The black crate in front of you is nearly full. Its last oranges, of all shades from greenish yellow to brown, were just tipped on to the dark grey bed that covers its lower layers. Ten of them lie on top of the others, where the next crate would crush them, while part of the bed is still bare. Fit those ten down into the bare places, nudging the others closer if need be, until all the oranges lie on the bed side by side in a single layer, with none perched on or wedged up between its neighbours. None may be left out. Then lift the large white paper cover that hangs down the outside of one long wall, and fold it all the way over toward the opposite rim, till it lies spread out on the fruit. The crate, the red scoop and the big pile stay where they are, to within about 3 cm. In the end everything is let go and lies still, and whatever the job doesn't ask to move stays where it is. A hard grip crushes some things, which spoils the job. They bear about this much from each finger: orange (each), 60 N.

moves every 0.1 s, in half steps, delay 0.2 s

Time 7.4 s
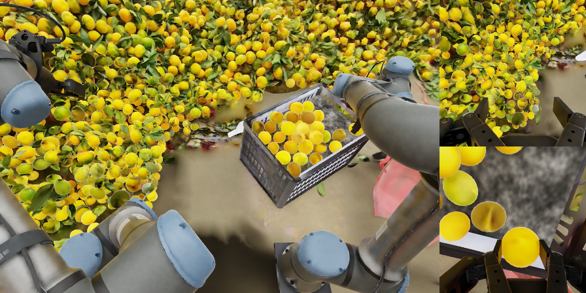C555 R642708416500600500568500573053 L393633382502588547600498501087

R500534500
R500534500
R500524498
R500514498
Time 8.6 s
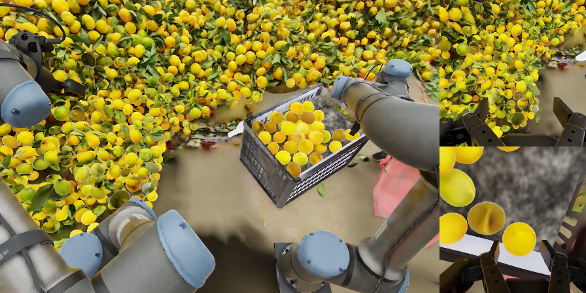C555 R642710416500600500568500573061 L393633382502588547600498501087

R486468498502512500500
hold
hold
hold
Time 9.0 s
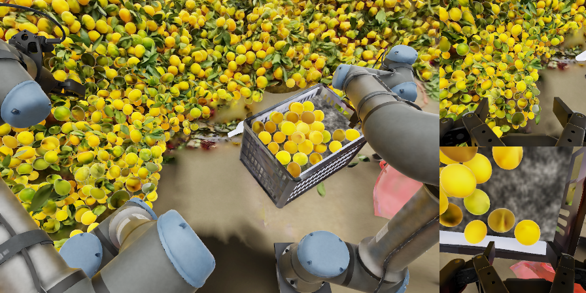C555 R637697414500600500578500562072 L393633382502588547600498501087

hold
R479496497
R428490490500504500500
R364482479500510500500
R323482462500514500500
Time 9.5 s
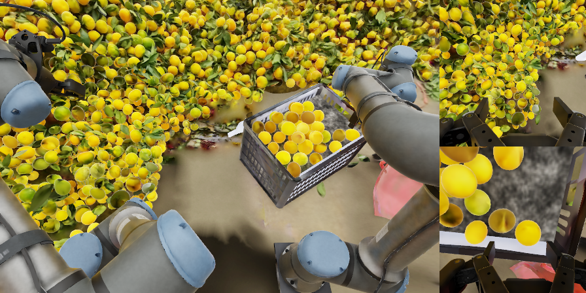C555 R637697414500600500578500562072 L393633382502588547600498501087

R321484446500514500500
R349492442500512500500
R401496457500508500500
R455500480
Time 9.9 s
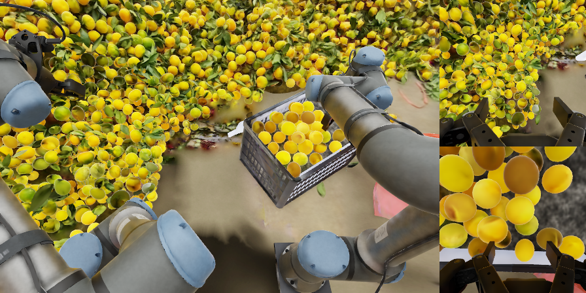C555 R605694407500600500583500555072 L393633382502588547600498501087

R489500495
hold
hold
hold
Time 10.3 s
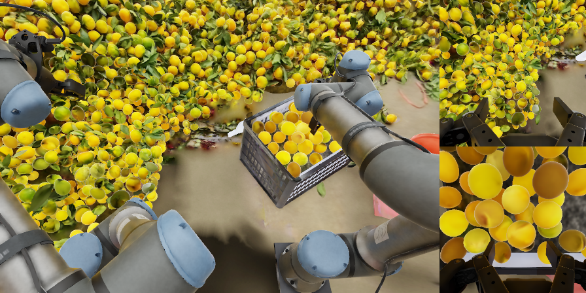C555 R596694403500600500585500553072 L393633382502588547600498501087

R500512500
R502524502
R504532501
R504532501
R504532501
R502534502
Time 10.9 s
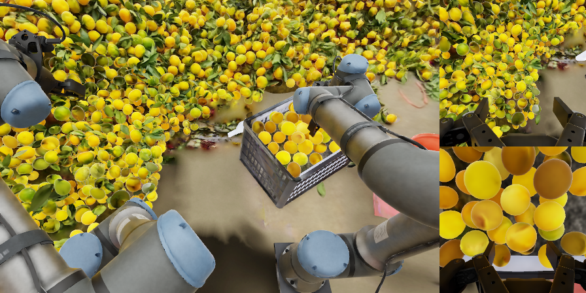C555 R596697403500600500585500553072 L393633382502588547600498501087

R502534500
R500532500
R500528500
R500524502
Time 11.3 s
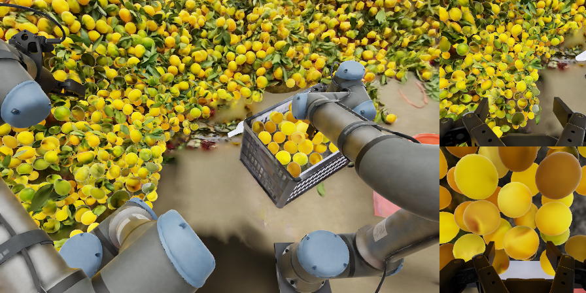C555 R597703403500600500585500553072 L393633382502588547600498501087

R500518500
R500512500
R500508500
R500502502498500500460
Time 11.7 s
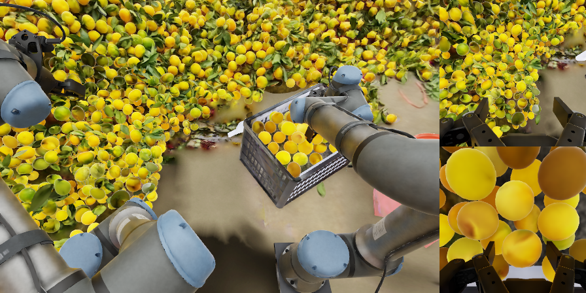C555 R597707403500600500585500553072 L393633382502588547600498501087

R500500500498500500460
R500496500498500500460
R500498500500500500474
R502468500500500500475
